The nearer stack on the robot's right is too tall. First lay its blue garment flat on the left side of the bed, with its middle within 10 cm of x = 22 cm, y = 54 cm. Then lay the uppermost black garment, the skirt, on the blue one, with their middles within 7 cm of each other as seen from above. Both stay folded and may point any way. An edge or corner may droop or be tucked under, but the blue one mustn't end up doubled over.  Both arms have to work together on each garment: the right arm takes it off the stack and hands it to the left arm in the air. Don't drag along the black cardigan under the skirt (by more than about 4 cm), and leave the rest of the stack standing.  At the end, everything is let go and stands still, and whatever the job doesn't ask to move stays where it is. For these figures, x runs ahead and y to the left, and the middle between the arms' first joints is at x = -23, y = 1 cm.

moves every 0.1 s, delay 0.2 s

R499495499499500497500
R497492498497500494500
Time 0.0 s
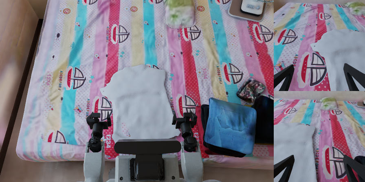C565 R564798354496534594600500504089e565790195 L444801353500537593600498500089e452791194

R497483494494500486500
R498476493492499481500
R504473489489499476500
R510476485487499473500
R519486480484499473500
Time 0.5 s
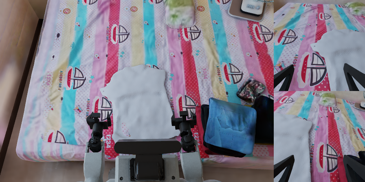C565 R564791350505546589597475507089e570790196 L444801353500537593600498500089e452791194

R525494477483500473500
R530502470478503472500e418505496
R533507462472503469500e432502497
R544506455469505462500e449501498
R552506449465506458500e469499497
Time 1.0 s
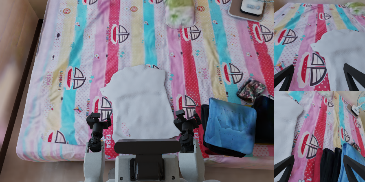C565 R569786345519554582583446516089e570791198 L444801353500537593600498500089e452791194

R553507447464507457500e474498496
R555506445464508456500e473497494
R550505449467508461500e465496494
R544504453471508466500e461495493
R534504460477508475500e466496494
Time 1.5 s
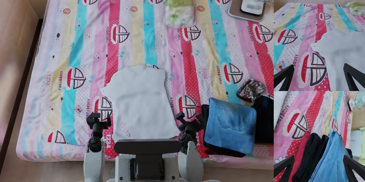C565 R580786337540559570559425530089e562791198 L444801353500537593600498500089e452791194

R523504469483507484500e474496495
R511504481490504492500e484497497
R501503494497501499500
R498504498
R499502499
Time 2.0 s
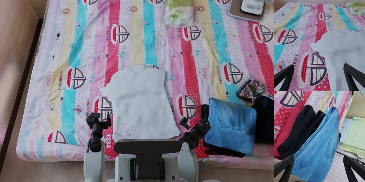C565 R589787328558560555544420541089e554790196 L444801353500537593600498500089e452791194

R499502498
R500502498
R499502499
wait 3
R500503499502501498500
R500506498504501497500
R499513495509502493500e483485475
R499519493513502490500e475480468
R497528489516504488500e471476465
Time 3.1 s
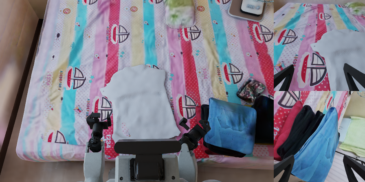C565 R589787328561552559539415534089e552788192 L444801353500537593600498500089e452791194

R496533487519504486500e470475469
R501531486520505485500e473479476
R504531484520505485500e475482481
R511527483516504489500e484487486
R517523483511503492500e493491489
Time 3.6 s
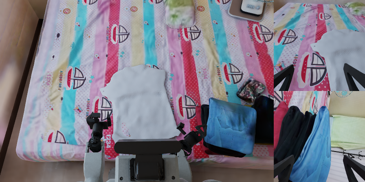C565 R589795326570527566526404512089e545781182 L444801353500537593600498500089e452791194

R521517485506502495500
R519510490
R515500496
R513497498
R509498499e512501498
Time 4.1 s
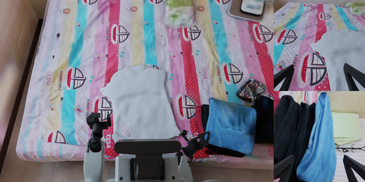C565 R597803321573517566520402502089e544778178 L444801353500537593600498500089e452791194

R506499499e511501499
R504498499
R502498499
hold
hold
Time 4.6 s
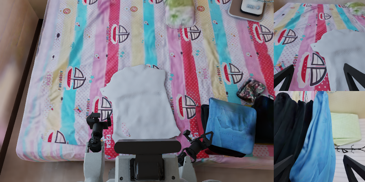C565 R600802321573516567520402502089e548779177 L444801353500537593600498500089e452791194

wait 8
R501500500
R503500499
R502500499500500500460
R501500500500500500460
R500500500500500500460
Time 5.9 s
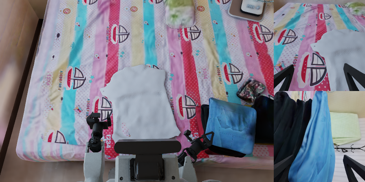C565 R601802320573516566520402501075e548779177 L444801353500537593600498500089e452791194

R500500501500500500460
R500500501500500500460
R500500501500500500460
hold
hold
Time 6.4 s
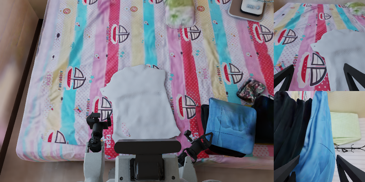C565 R601802320573516566520402501064e548778177 L444801353500537593600498500089e452791194

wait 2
R500499500
R500497500
R500494500
R500492500
R499485502499499500490
R499480503497499500490 Le493500500
R499471506496497500490 Le492500500
R498466509495496501490e507504504
R497457514494494501490e506508510 L501497501501501501500
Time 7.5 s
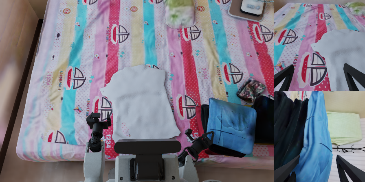C565 R601796321572521566522403507064e551779178 L444801353500537593600499500089e451791194

R495454518493493502490 L502495501502503502500
R493449524493490503490 L505490502504506504500
R494444529493487501490e523523535 L507487503506509506500
R493443532494484501490e524526544 L509481505509513508500
R493442533496484502490 L510477506510515510500
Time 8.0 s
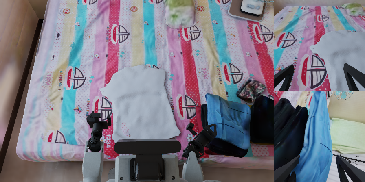C565 R599778328561538570524407529064e561785186 L446798354505532595600503493089e444790195

R489446535497481502490 L511473506512517512500
R488446537498480502490 L514471507513518513500
R479452537498479501490e544516569 L515469508513519514500
R471456537498478501490e541512571 L515468509514519514500
R461463536498477500490e535508568 L518470511514520513500
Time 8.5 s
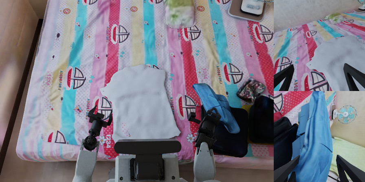C565 R593759342536549579520413545064e575794211 L453786357529517594591527467089e424788199

R453468535499476499490e528504565 L520473512513519513500
R444477533499476499490e520502558 L523475515513519513500
R441483531500478499490e514500552 L525475516514519513500
R443487529500480499490 L528477519514519513500
R446490527500481498490 L528478520513518512500
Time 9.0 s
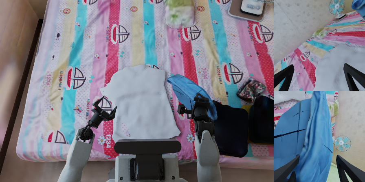C565 R567749356502555584501416555064e586797236 L465773362558506581566555449089e406785213

R469491517501489499490 L518485515509511508500
R468491517501489499490 L516485514509510507500
R456492521500484499490 L522486513510513509500
R445492524499480500490e502493546 L523489513508513509500
R453489524501483500490e502491545 L515482516509510507500
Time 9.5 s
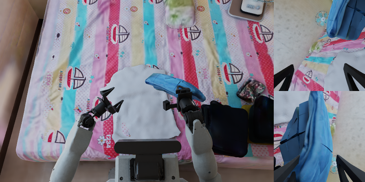C565 R545749365480558579483419556064e586796253 L478768368576505565541573446089e399785232

R464488520502488499490 L509486511507506505500
R470491518501490499490 L508494506504505503500
R478491512501493500490 L503497502
R484492508502495501490e503494516 L501502501
R493494503502497500490e506496508
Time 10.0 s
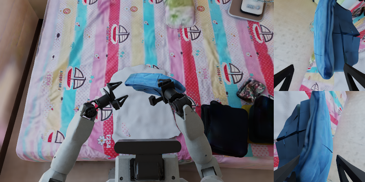C565 R526748374464560572471420552064e585793268 L483762373582505557529582450089e397784244

R498494503
R501494503
R500494502
R500494502
R500494502
